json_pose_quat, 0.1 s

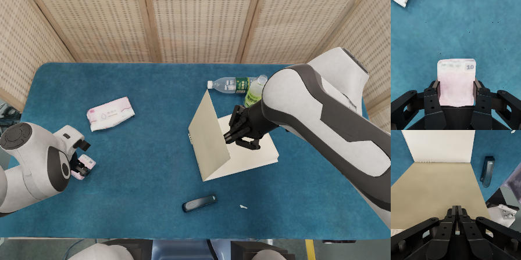R 364 -88 276, -17 55 -82, -95 -31 -1, 1. L 318 396 57, 0 0 -100, -54 -84 0, 45. Camera 153 6 883, 36 -1 -93, 3 -100 2
{"right": {"position": [0.364, -0.088, 0.276], "rotation": [0.181, -0.773, 0.558, 0.242], "gripper": 0.001}, "left": {"position": [0.318, 0.396, 0.057], "rotation": [0.000, -0.959, 0.282, -0.001], "gripper": 0.045}}

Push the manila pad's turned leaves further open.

{"right": {"position": [0.366, -0.088, 0.273], "rotation": [0.178, -0.773, 0.558, 0.244]}, "left": {"position": [0.319, 0.397, 0.058], "rotation": [0.001, -0.960, 0.281, -0.001], "gripper": 0.005}}
